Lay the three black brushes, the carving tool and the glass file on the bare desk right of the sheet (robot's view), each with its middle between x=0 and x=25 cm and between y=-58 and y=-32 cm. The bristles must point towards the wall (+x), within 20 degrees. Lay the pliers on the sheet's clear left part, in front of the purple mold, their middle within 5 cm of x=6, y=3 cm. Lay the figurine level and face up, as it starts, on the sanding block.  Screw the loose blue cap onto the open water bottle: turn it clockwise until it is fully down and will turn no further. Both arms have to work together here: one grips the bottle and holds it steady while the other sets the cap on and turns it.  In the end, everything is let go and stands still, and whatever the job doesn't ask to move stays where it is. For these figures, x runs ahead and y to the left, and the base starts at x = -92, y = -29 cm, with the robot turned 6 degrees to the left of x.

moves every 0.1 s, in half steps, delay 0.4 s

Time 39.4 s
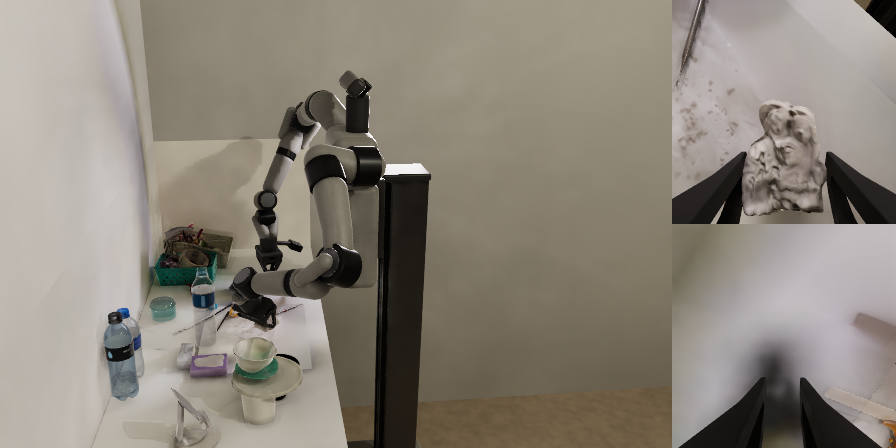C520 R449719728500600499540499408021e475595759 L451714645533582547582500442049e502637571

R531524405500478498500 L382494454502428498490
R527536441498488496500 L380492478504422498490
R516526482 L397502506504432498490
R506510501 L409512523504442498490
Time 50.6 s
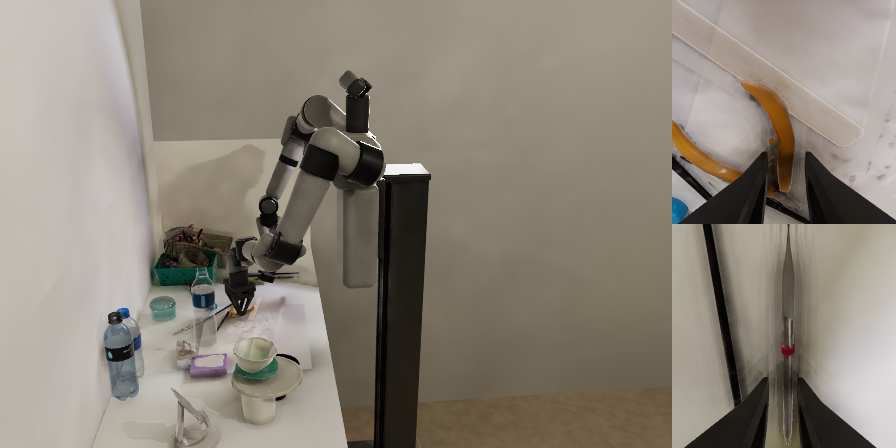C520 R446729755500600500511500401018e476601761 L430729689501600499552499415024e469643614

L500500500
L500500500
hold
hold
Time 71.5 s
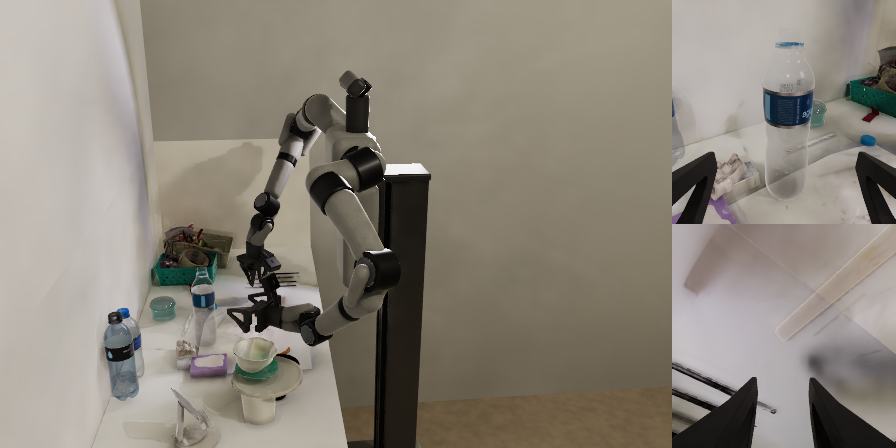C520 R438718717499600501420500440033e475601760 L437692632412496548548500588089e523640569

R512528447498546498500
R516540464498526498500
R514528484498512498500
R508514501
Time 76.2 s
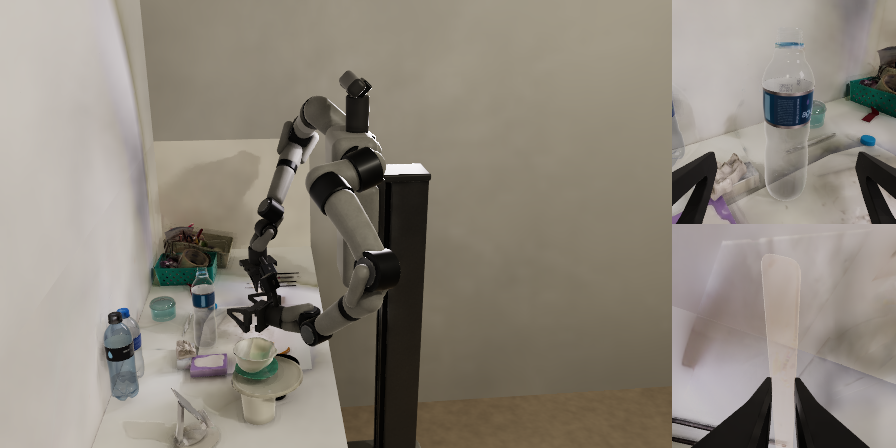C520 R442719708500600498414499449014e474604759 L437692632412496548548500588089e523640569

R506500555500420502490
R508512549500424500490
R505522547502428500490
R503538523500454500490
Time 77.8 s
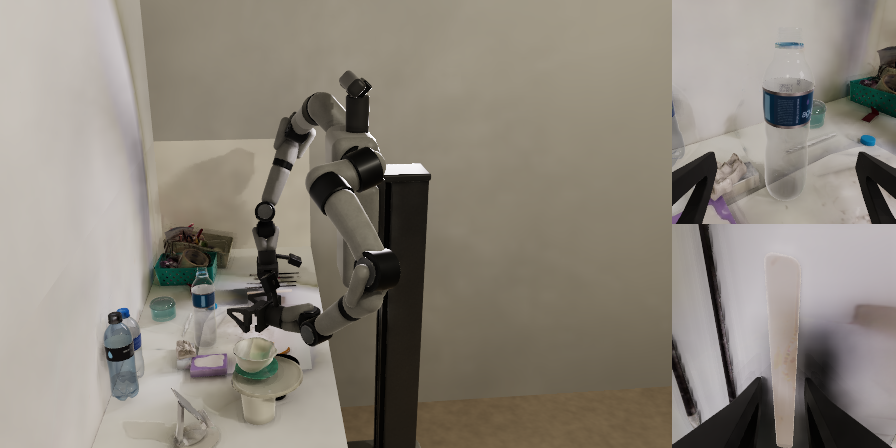C520 R446729729500600500512500401027e472601757 L437692632412496548548500588089e523640569

hold
hold
hold
hold
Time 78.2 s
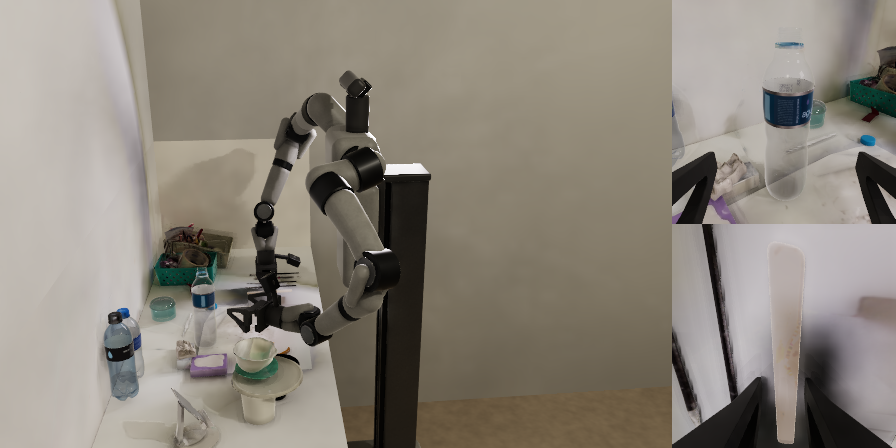C520 R446729729500600500513500401027e472602757 L437692632412496548548500588089e523640569

hold
R498472498 L474500513
R496446496500502502500 L448500528
R455442473502510502521 L420500545
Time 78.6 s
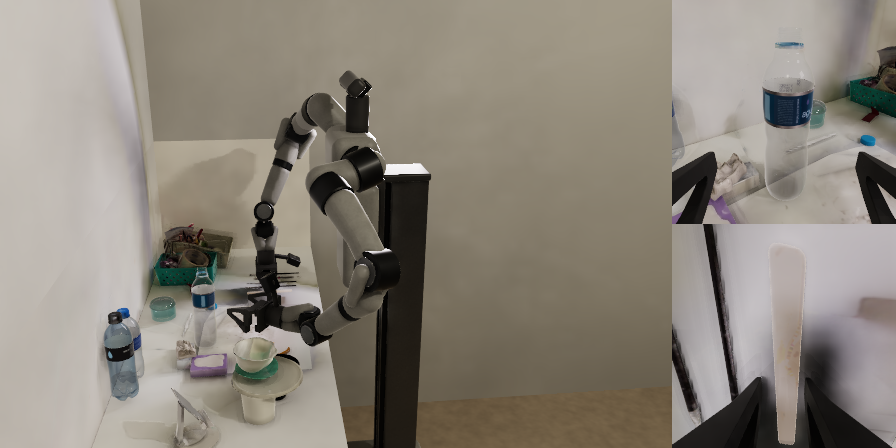C520 R446729729500600500513500401027e472601757 L437692632412496548548500588089e522640570

R421454456502516502521 L406496549500502502500e493564556
R398476426498518504513 L414494542e501562559
R392490421498518502500 L437494539
R400500422500518500500 L455506543
R403500418500518500500 L448502532
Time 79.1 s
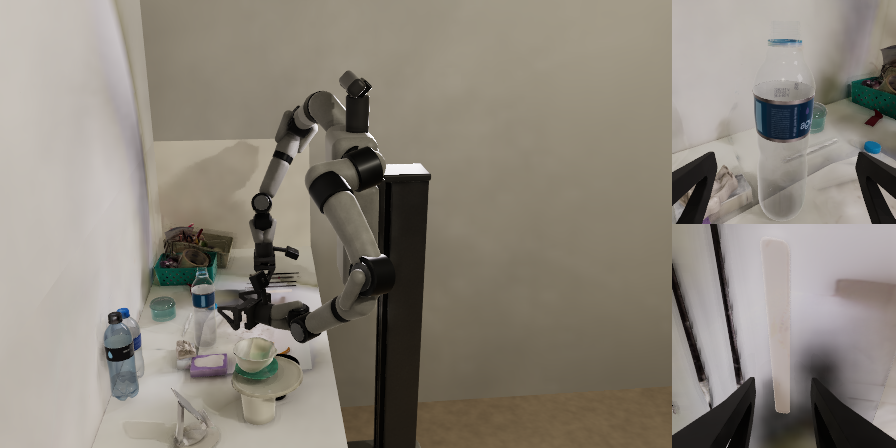C520 R443721726501600501508501400041e473598758 L427693639413497549549501587089e520645574

R416508422498518500500 L448492530e487532545
R422514427498516500500 L452492529e491530545
R453530450498510498500 L474500515500498500460
R479540469 L495502511500500500460
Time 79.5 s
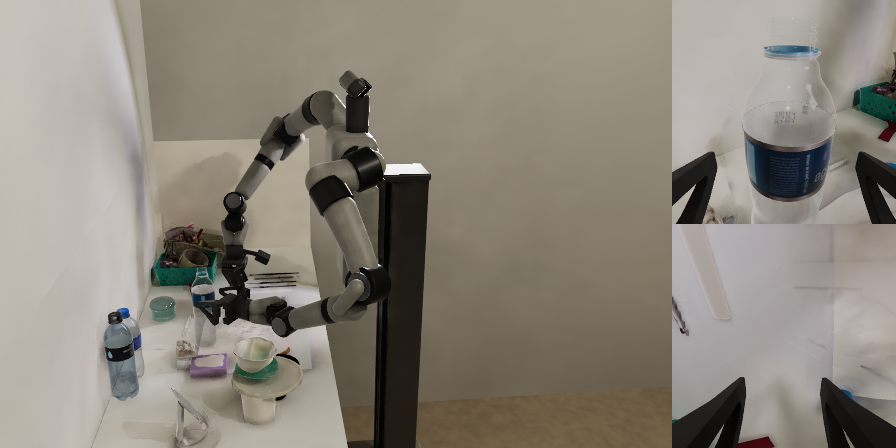C520 R420718713499600501495501400048e464603751 L414693645413497549549500587089e518655583

R500528486 L502504502498502500460
R504512496 L502506500500500498460
R498500496 L502506500500500498460
R494496499 L502506500500502498460
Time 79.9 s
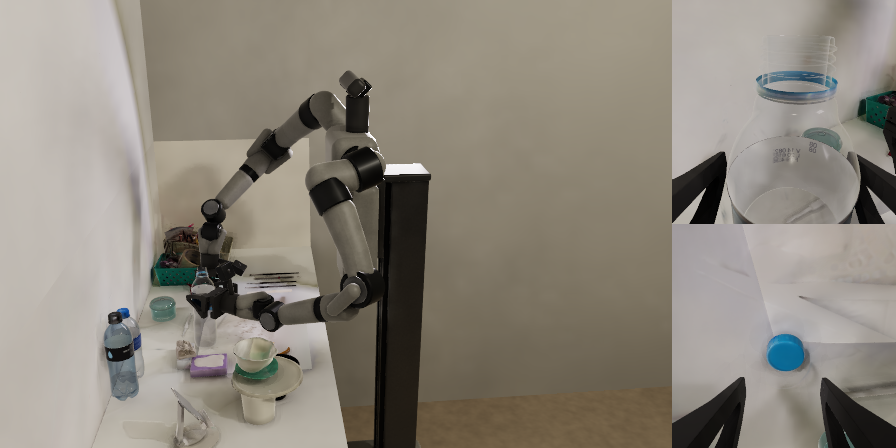C520 R406721701498600501485500401048e456611741 L406691649413495548549500587067e516659590

R494496499 L502506500
R494496499 L502504502
R494496499 L500504500
R496498500 L500504500
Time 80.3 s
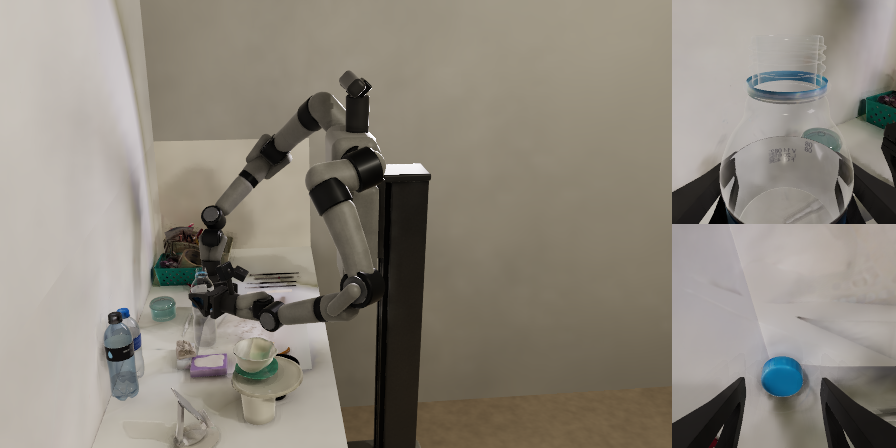C520 R408725701500600501486501401048e455614739 L406691650413495549549500587057e516659590

L500504500
L500504500
L500504498
L500504498
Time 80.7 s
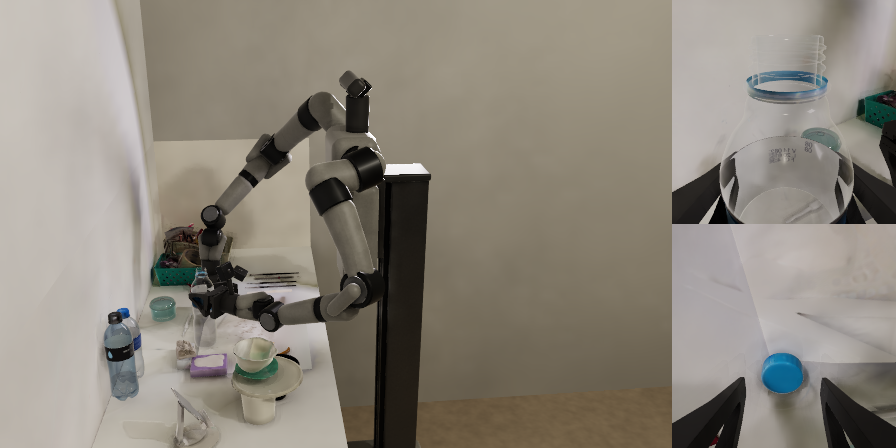C520 R407724701500600501485501401048e455614739 L406691650413495549549500587057e516659590

L500504500
L500504500
L500504500
R500504500 L500504500
R500510502500502500500 L500504498
R500514502 L500504498
R502516502 L500504500
R506518501
R504516498
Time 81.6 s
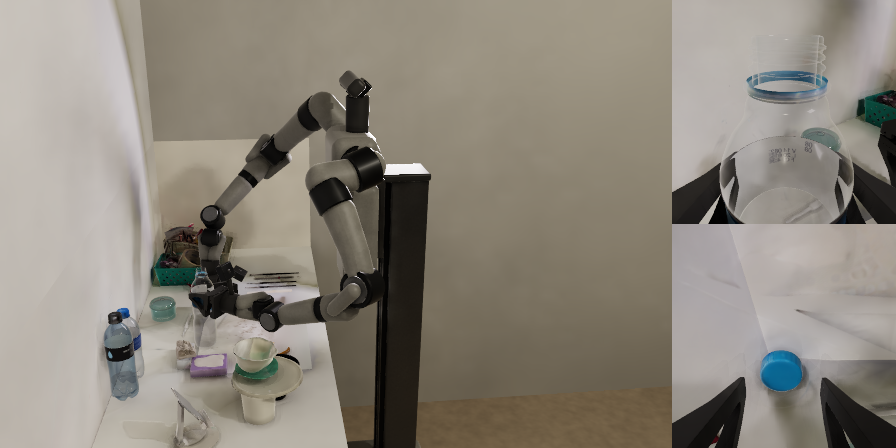C520 R406724701499600501485500401048e455614739 L406691650413495549549500587057e516659590

R504514498 L502504498
R504512498 L500504498
R504510500
R504510500
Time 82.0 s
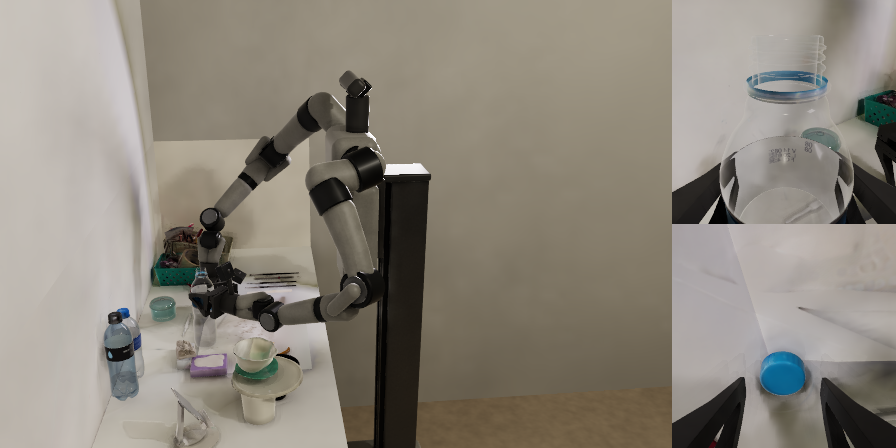C520 R406727701499600501484500401048e455616738 L406691650413495549549501587057e516659590

R506510501 L500504500
R506510499 L500504500
R506510499 L500504498
R504510500 L500504498
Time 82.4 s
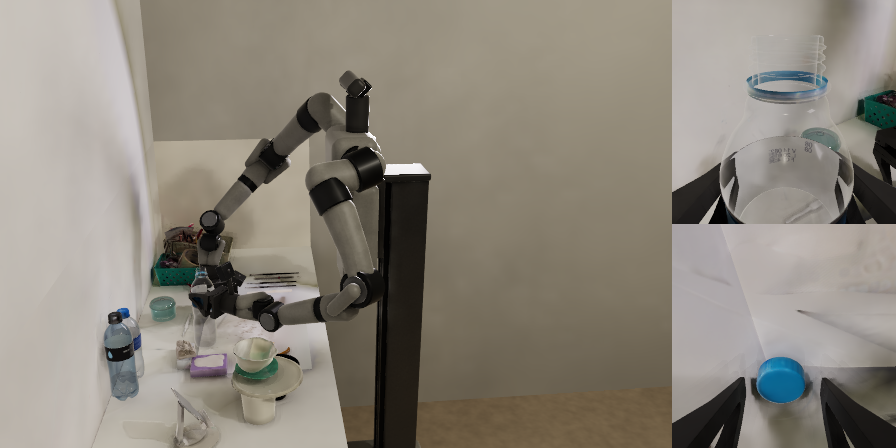C520 R405729701499600501484500401048e455617737 L406691650413495549549501587057e516659590

R506510501 L500504498
R506510501 L500504498
R500500500 L500504498
hold
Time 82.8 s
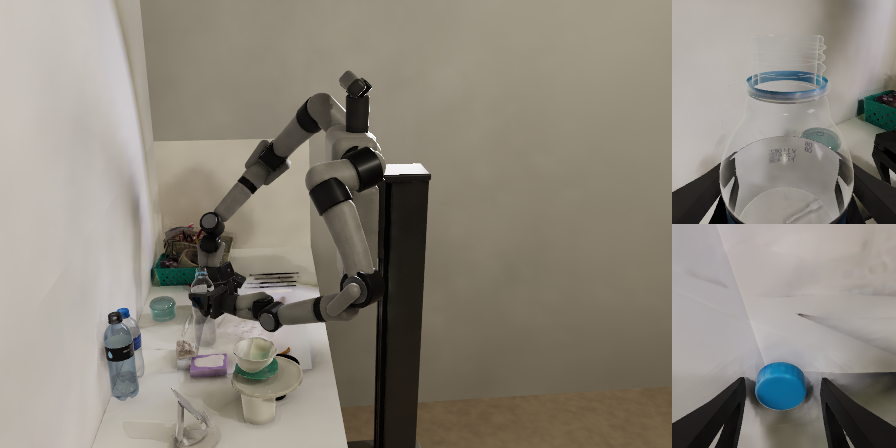C520 R405730701499600501484500401048e455618736 L406691650413495549549501587057e516659590

hold
hold
R502502502500500500460
R502502502500500500460 L500504500
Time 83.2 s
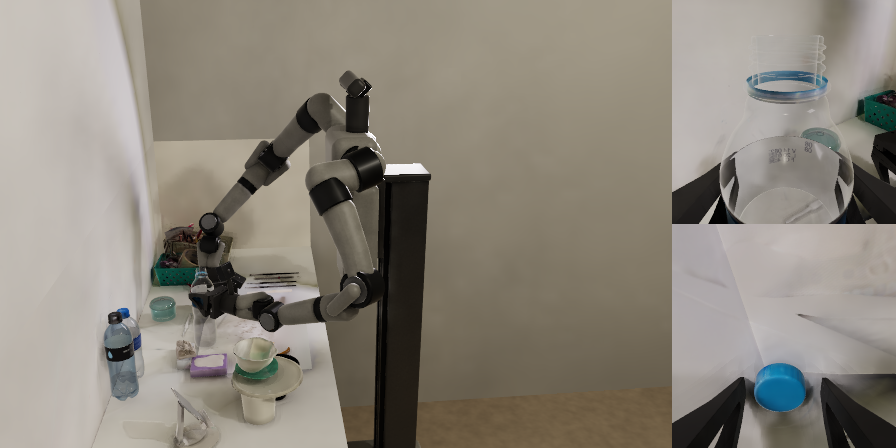C520 R405730701499600500485500401048e454618736 L406691650413495549549501587057e516659590

R502502502500500500466
R502500500500500500472 L500504498
R502500500500500500472 L502504498
R502500500500500500472 L502504498
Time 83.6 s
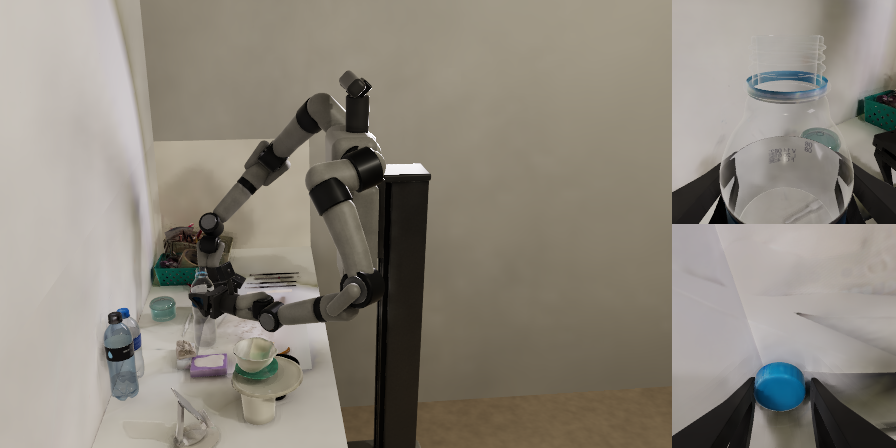C520 R405730701499600500485500401032e454618736 L406691650413495549549501587057e516659590

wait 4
L500504498
hold
hold
hold
R502470498 L500504498
R502440498
R506402481502486500490
R500378466502476502490
R509372441500466502490 L500504498
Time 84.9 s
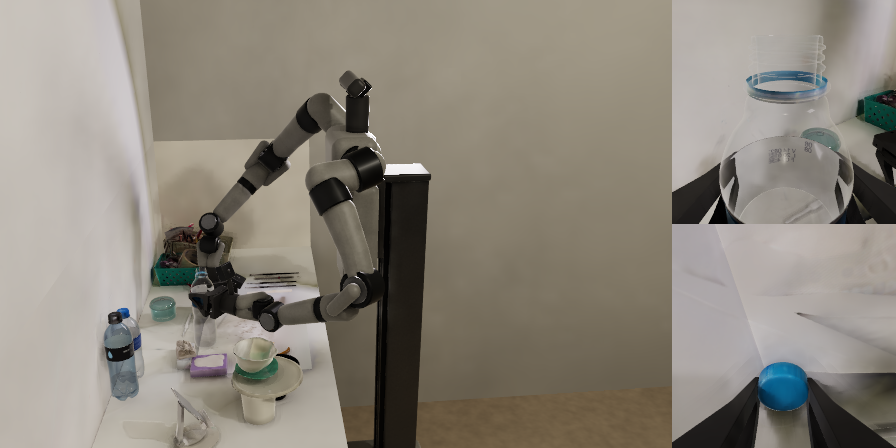C520 R405730700499600500485500401029e455617736 L406691650413495549549501587057e516659590

R520380432500460502490
R527388427502456500490
R525390424502456500490 L500504498
R516392417502452502490 L500504498
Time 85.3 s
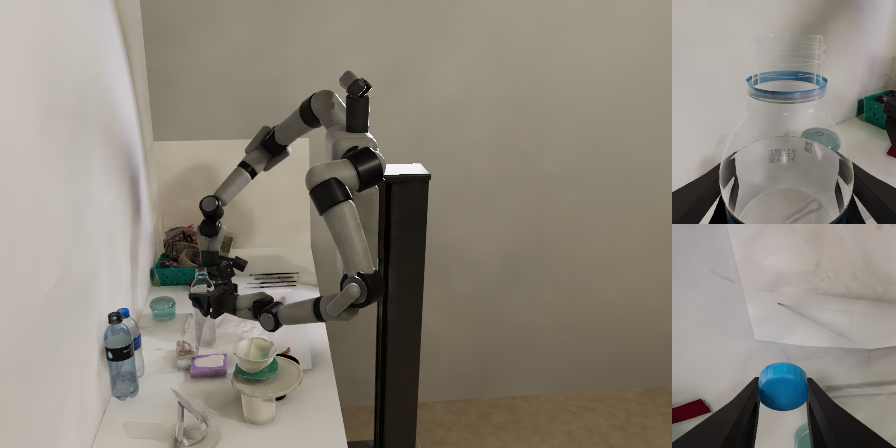C520 R408713695500600500496500400029e455607741 L406691650413495549549501587057e516659590

R515392403500446500490
R504402396500442500490
R489404390500438502490
R478424393500438502490
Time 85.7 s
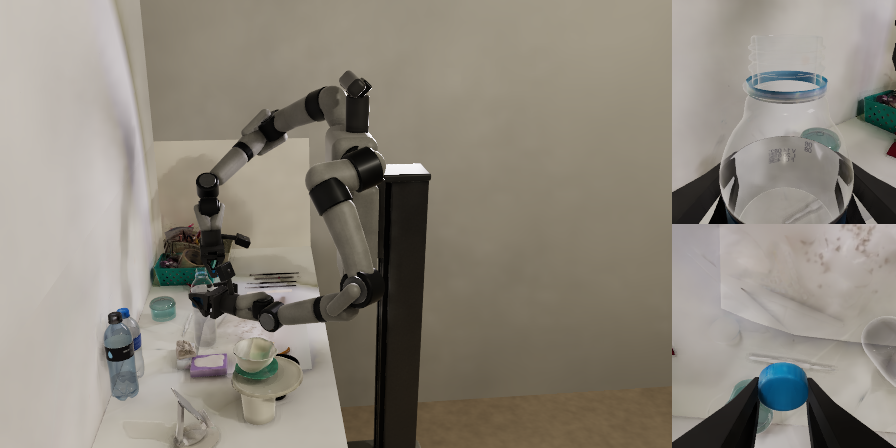C520 R413692680500600500525500403029e453595738 L406691650413495549549501587057e516659590

R478442397500440502490 L500504498
R488484426500460502490 L500504498
R501520454500476498490
R508526487502490496490 L500504498
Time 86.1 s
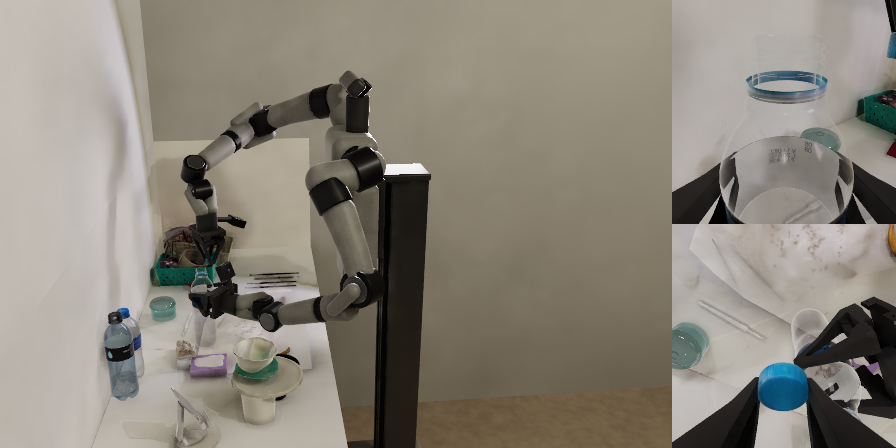C520 R414674661501600500562500422029e447591725 L406691650413495549549501587057e516659590

R502510498 L500504498
R500492500 L502504498
R500492500 L500504498
R498492500 L500504498
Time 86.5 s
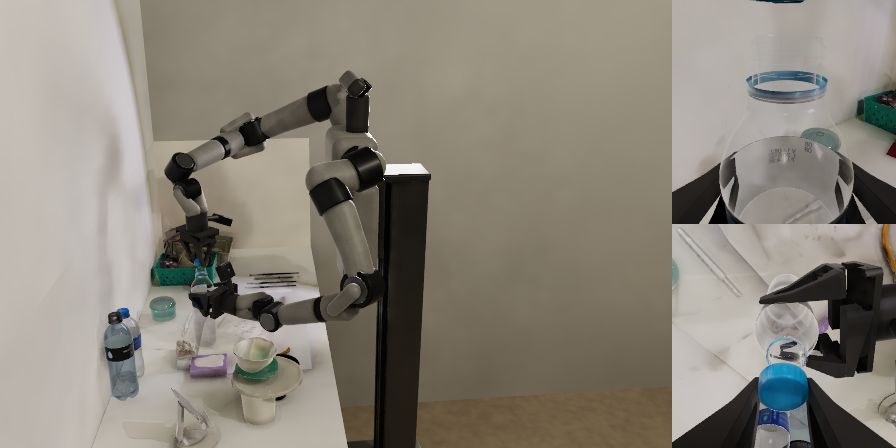C520 R411671647499600500580501440029e442595712 L406691650413495549549500587057e516659590

R496492500 L500504498
R500496500 L500504498
L500504498
L500504498
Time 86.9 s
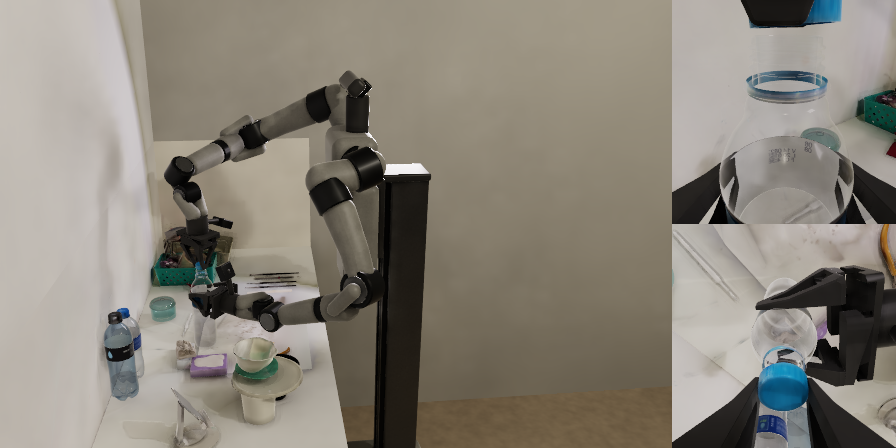C520 R411672647500600501580500440029e442597711 L406691650413495549549500587057e516659590

L500504498
L500504498
R498498498 L500504498
R498500496 L500504498
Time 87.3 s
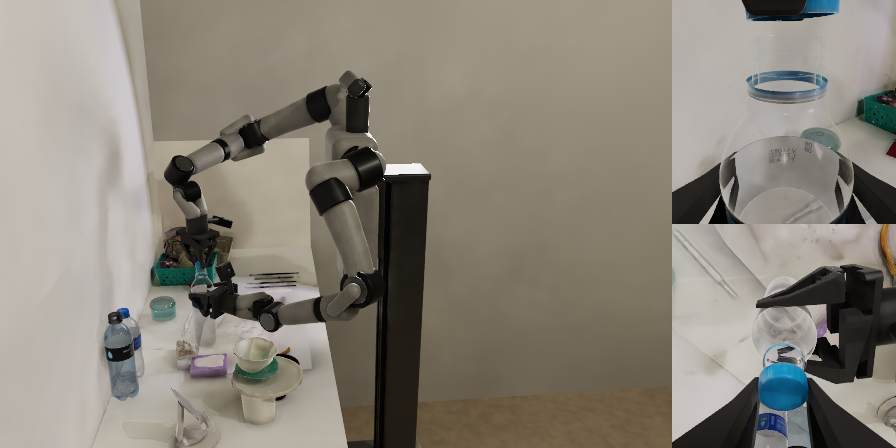C520 R411672647500600501580500440029e442596711 L406691650413495549549500587057e516659590

R498504498 L500504498
R500508498 L500504498
R498508500e501488494 L500502496
R500510500e501486492 L500504498
R498510500 L500504498
R498510500 L500504498
R498512500 L500502498
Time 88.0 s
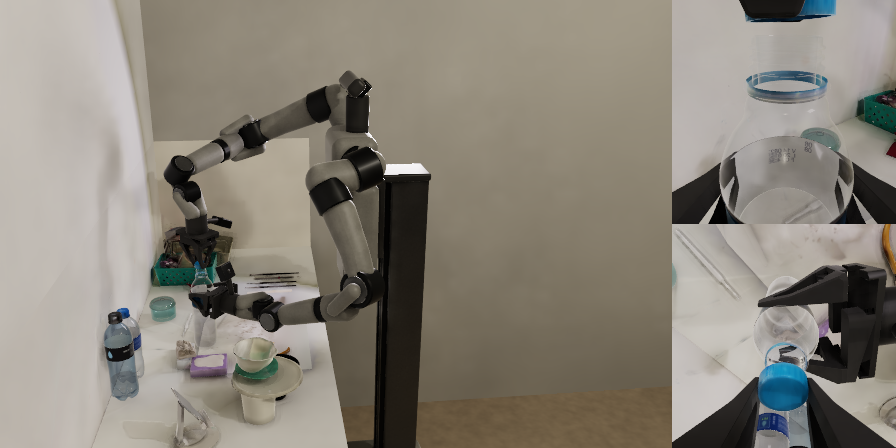C520 R411672647500600500580500440029e442596711 L406691650413495549549500587057e516659590

R500512500e501490494 L500504498
R498514502e501486492 L500504496
R500500500
R500500500
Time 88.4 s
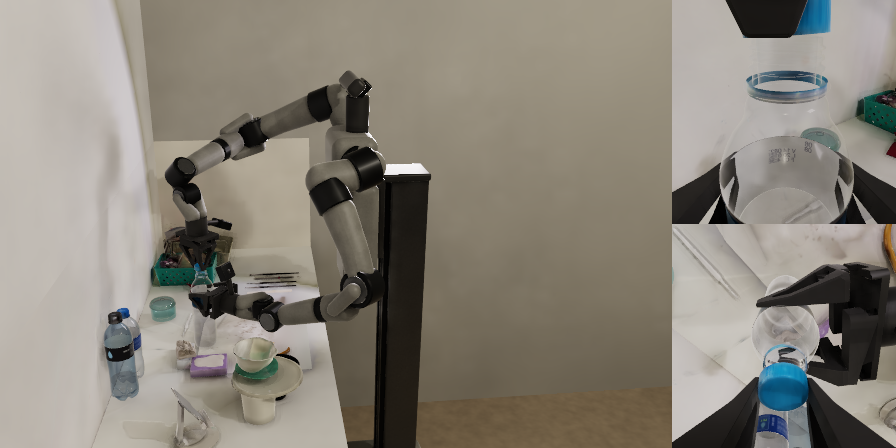C520 R411673647500600500580501440029e442595710 L406691650413495549549500587057e516659590

hold
hold
R502504500
R502504500498518498490
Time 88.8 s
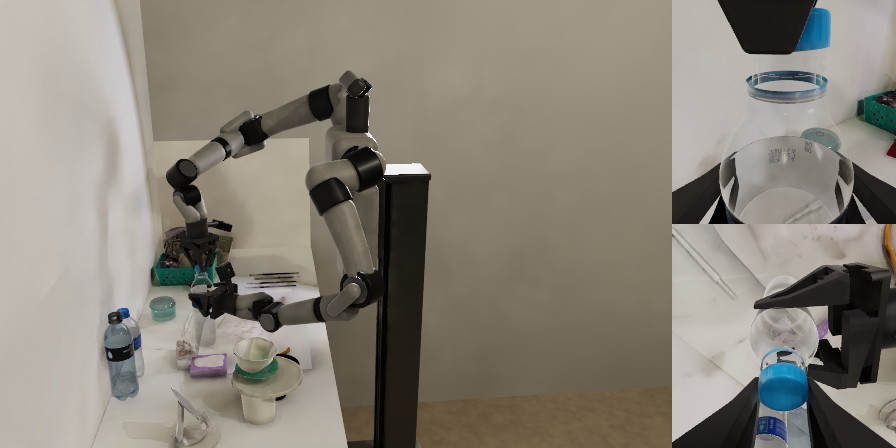C520 R411674646500600500580500440029e443593709 L406691650413495549549500587057e516659590

R502502500500536498490
R500500500500560500490
R500500500502576500490
R498498504500582500490
R498496504502580502490
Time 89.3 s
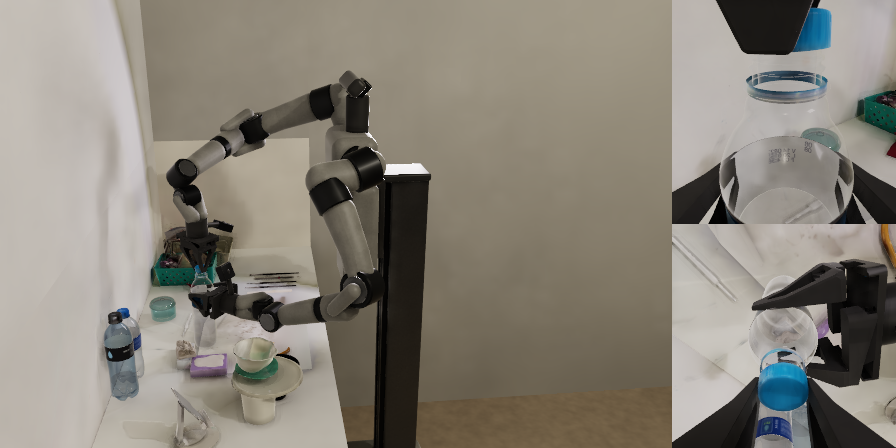C520 R411674646500600500575500434029e443591709 L406691650413495549549500587057e516659590

R500496504502582500490
R500496502502582500490
R500498502500580500490
R502498502500580500490
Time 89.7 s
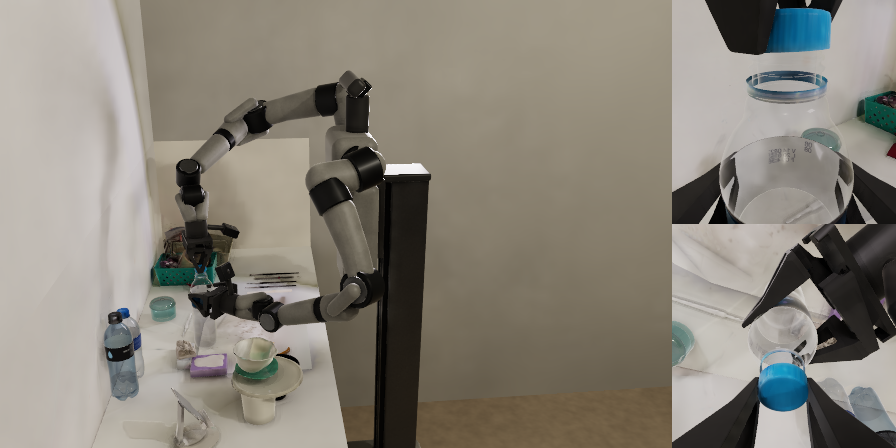C520 R411674646500600500530500404029e445584713 L406691649413495549549500587057e516659590

R502496500500580500490
R502496496500578500490
R502500496500578500490
R502504496500580500490 L502504500
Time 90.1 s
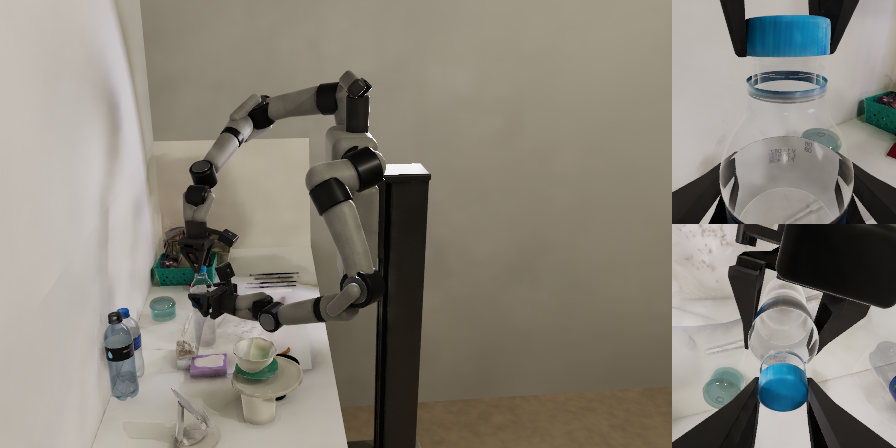C520 R411675647500600500470500405029e447582718 L406691649413495549549500587057e516659590

R501504494500580500490 L502504500
R500504496500580502490e486556486
R503506492498580502490e486572486
R501506494498580502490
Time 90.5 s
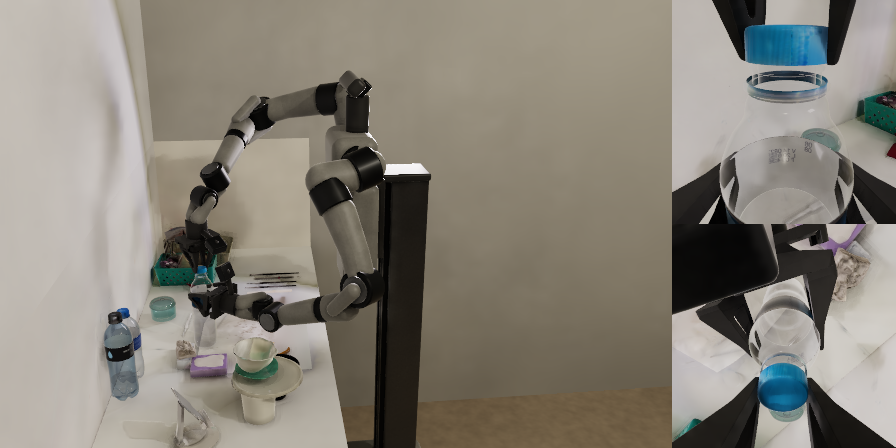C520 R411675647500600501422501437029e446584717 L406691649413495549549500587057e516659590

R501504494498546500490 L502504498
R500500500500500500490 L502504500
R500500500500500500490
R500500498500506500490
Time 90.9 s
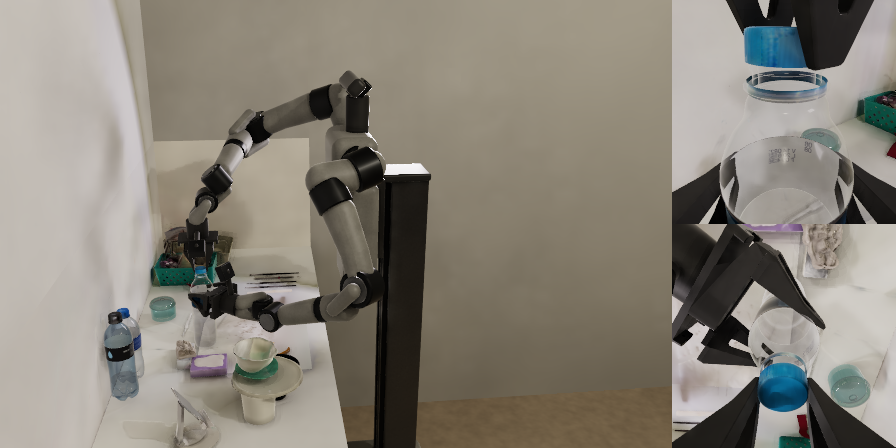C520 R411675647500600501400500492029e444593715 L406691650413495549549500587057e516659590

hold
hold
hold
R500500498500510500490
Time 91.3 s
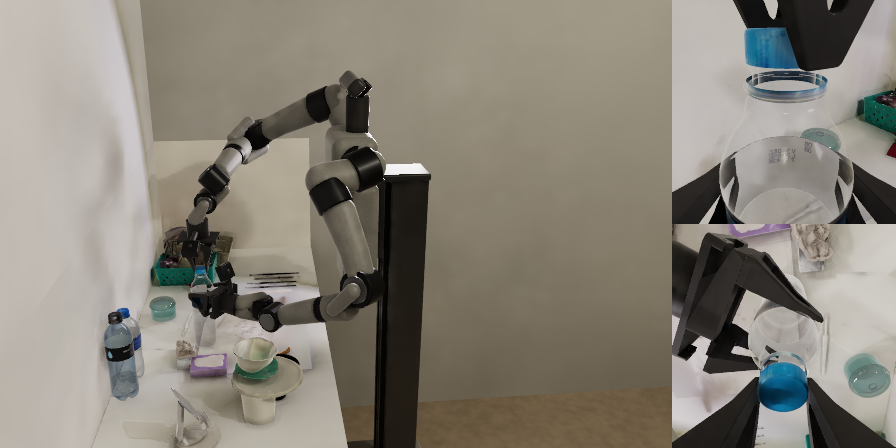C520 R411675648500600501400500503029e443598714 L406691650413495549549500587057e516659590

R500502498500518500490
R500502498500520500490
R500502500498520500490
R500500498498520500490
R500502500500522500490
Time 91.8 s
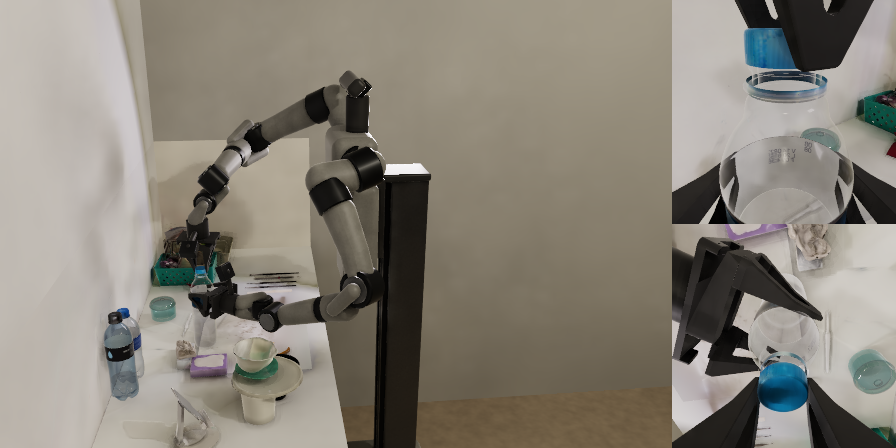C520 R411675648500600502400500509029e443600713 L406691650413495549549500587057e516659590

R500500500500512502490
hold
hold
hold
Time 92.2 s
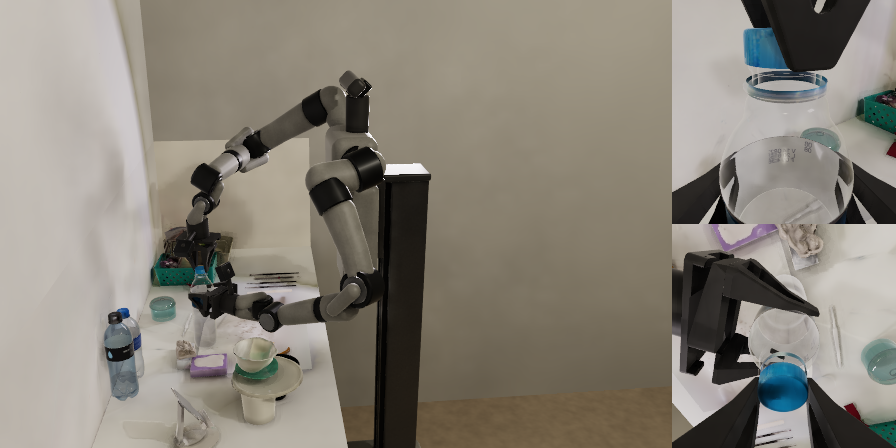C520 R411675648500600501403500524029e443605712 L406691650413495549549500587057e516659590

R498502500500500500514
R498500500500500500513
R498498498500500500512
hold
hold
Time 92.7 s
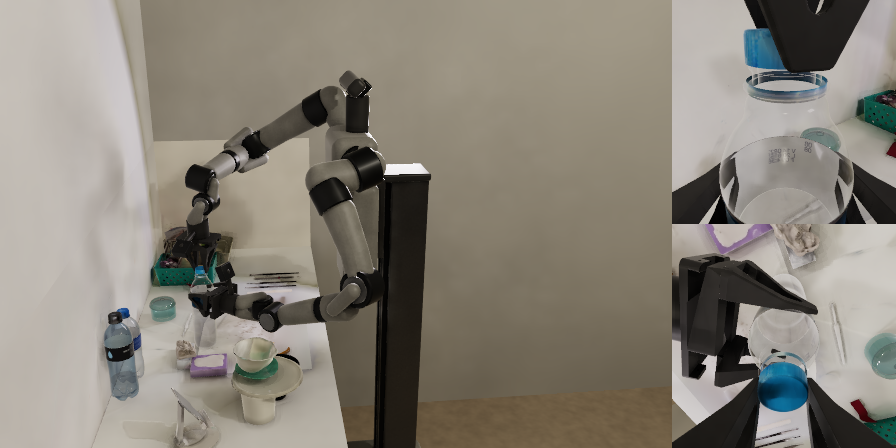C520 R411675648500600501404499527029e443605711 L406691650413495549549500587057e516659590

hold
hold
R498498500500468500500
R500498498500436500500
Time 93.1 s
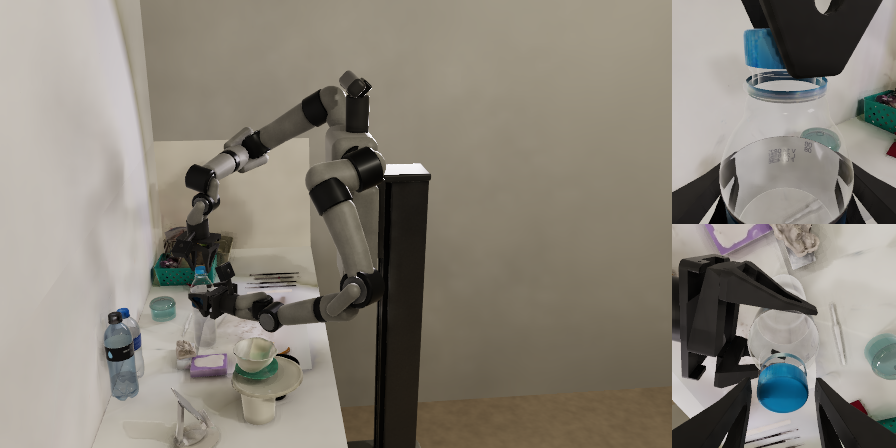C520 R411675648500600501404500528041e443603711 L406691650413495549549500587057e516659590

R489480505500418502500
R486478502500412504500
R495488507502410502500
R498490504500410502500
R498492504500412500500
R495494505500412500500
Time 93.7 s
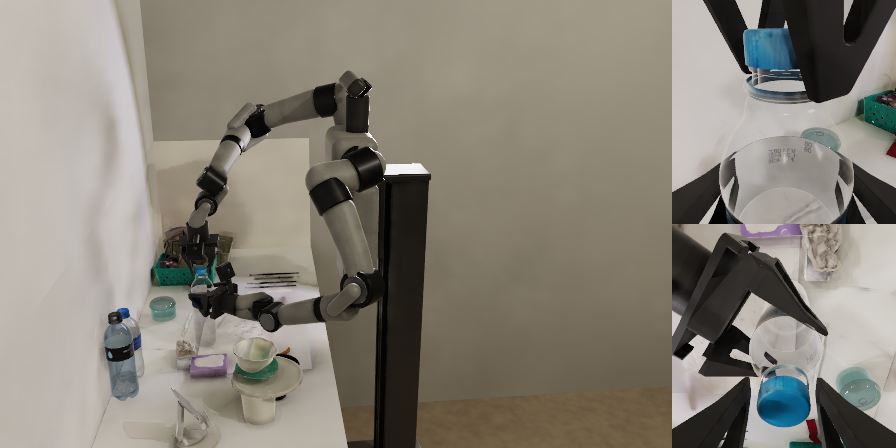C520 R411677647501600500402501482042e445586710 L406691650413495549549500587057e516659590

R493496505500412500500
R495498509500412500500
R497498508502412500500
R498498502500412500500
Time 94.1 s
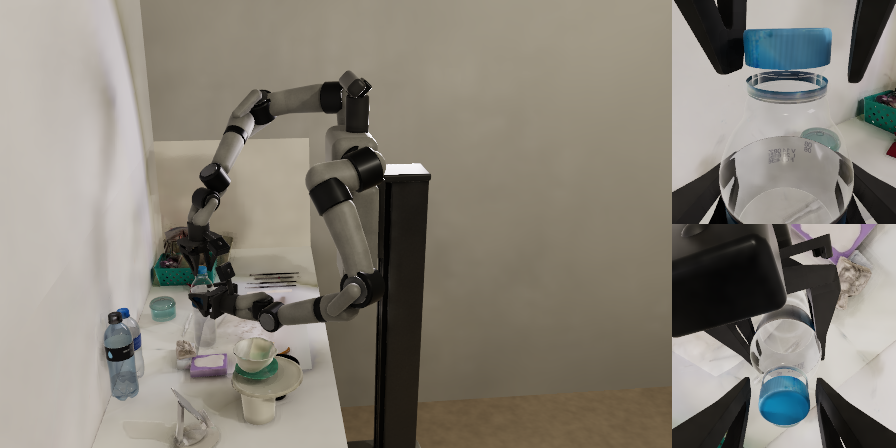C520 R413676646501600500434501424042e448577713 L406691650413495549549500587057e516659590

R499498494498450500460
R503500494498486500460
R502500500500500500472
R500500500500500500472
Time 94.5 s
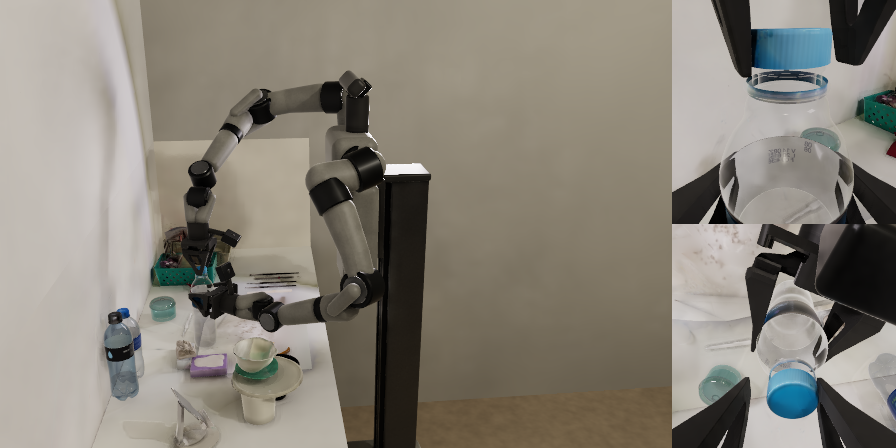C520 R412676648500600502494502400042e448577713 L406691650413495549549500587057e516659590

R500500500500502500472
R502500500500516500490
R500500500500534500490
R498500502500546500490
R500500500500500500490
R500500500500500500490
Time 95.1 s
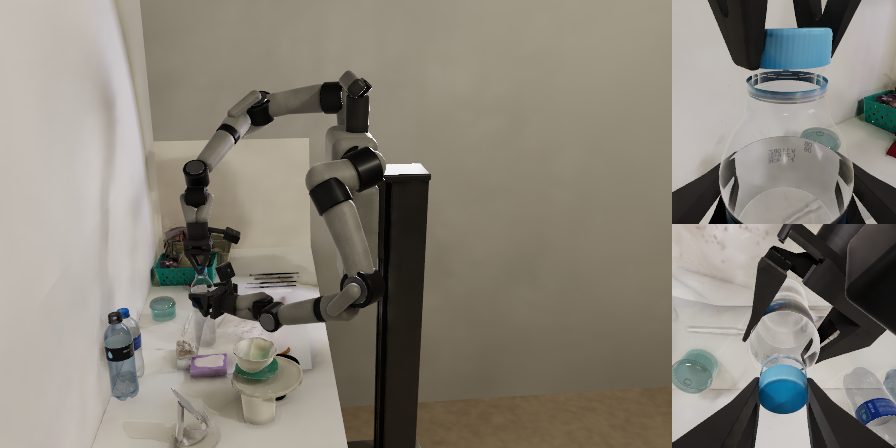C520 R411675647500600501507501400029e447578711 L406691650413495549549500587057e516659590

R504500500500508498490
R500500500500510500490
hold
hold
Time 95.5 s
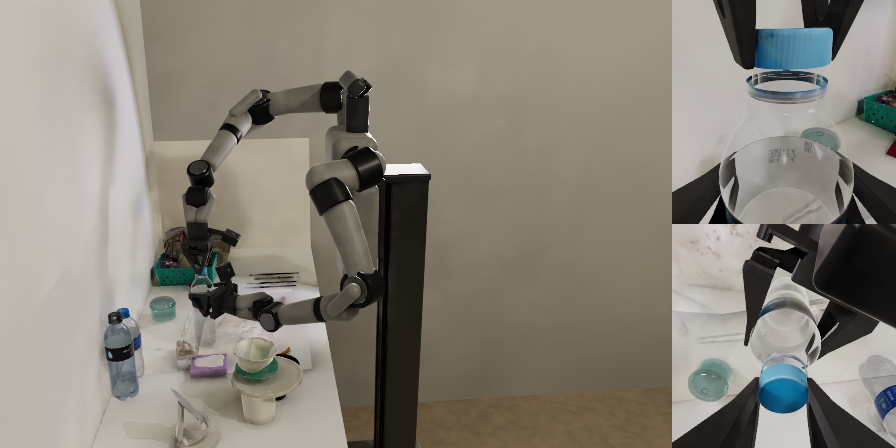C520 R411675647500600501493501400029e448577713 L406691650413495549549500587057e516659590

R500500500500510500490
R500500500500518500490
R500500500500522500490
R500500500500500500490
R500500500500500500490
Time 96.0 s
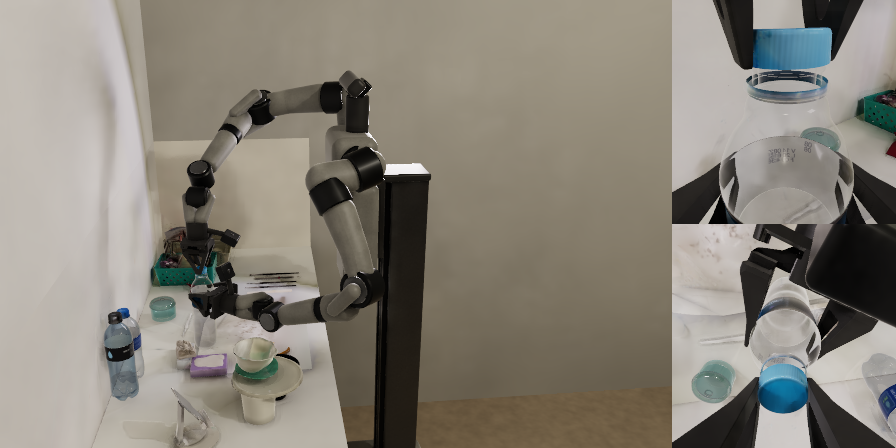C520 R411675647500600502488502401029e448577713 L406691650413495549549500587057e516659590

R504500498
hold
hold
hold
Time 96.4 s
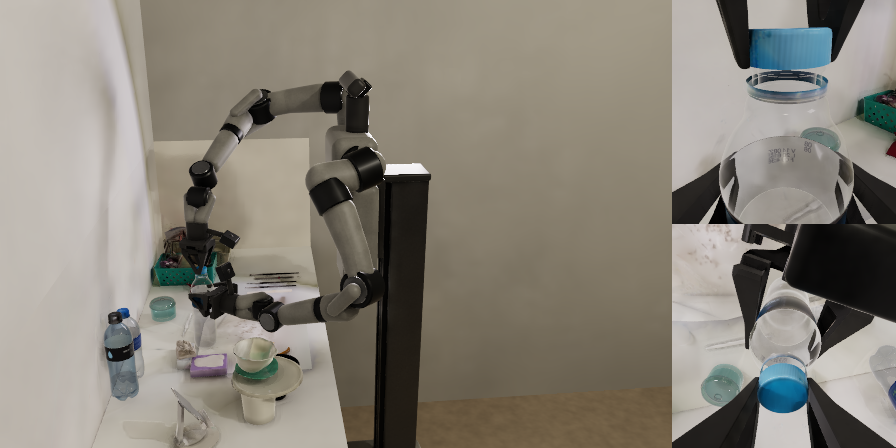C520 R411675647499600502482502402029e448577713 L406691650413495549549500587057e516659590

R500500500500500500524
R500500500500500500524
R500500500500500500522
R500500498500500500505
R502500498
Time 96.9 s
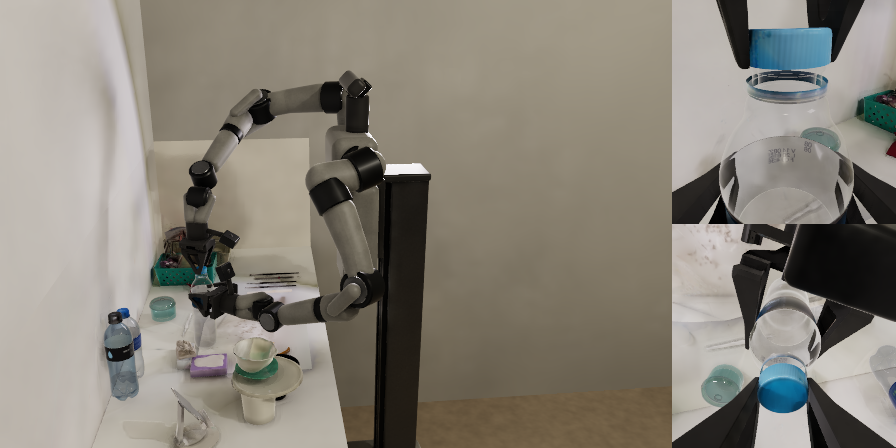C520 R411675647500600502481502402030e448577713 L406691650413495549549500587057e516659590

R502498500
hold
R500474498 L500502498498498500534
R500450498 L502502500498500500534
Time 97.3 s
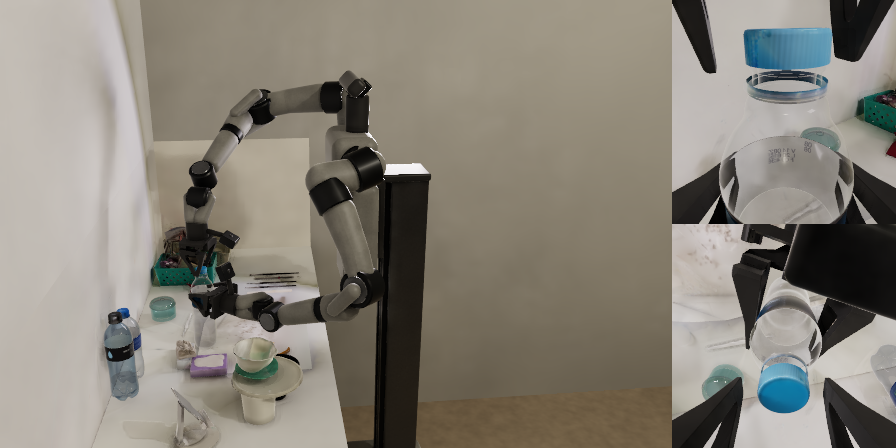C520 R411676647499600502480502402052e448577713 L406691650413495549549500587057e516659590

R495438524498512498500 L500500498500498500530
R486436547496524500500 L494476503503500506510
R481462588496544498500 L513476491501500506500e522500499
R479482612497556496500 L535480480501500506500e540494489
